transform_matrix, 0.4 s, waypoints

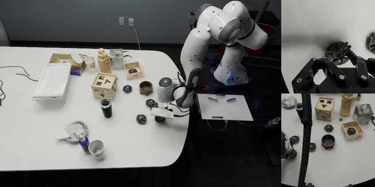R 431 267 37, 0 1 -100, 99 -16 0, 59. Camera 533 977 1140, 3 -64 -77, -100 -4 0
matrix: 0.163 0.987 0.003 0.431 0.987 -0.163 0.009 0.267 0.010 0.002 -1.000 0.037; gripper: 0.059

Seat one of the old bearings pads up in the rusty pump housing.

matrix: 0.159 0.987 0.005 0.432 0.987 -0.159 0.010 0.265 0.011 0.003 -1.000 0.046; gripper: 0.018
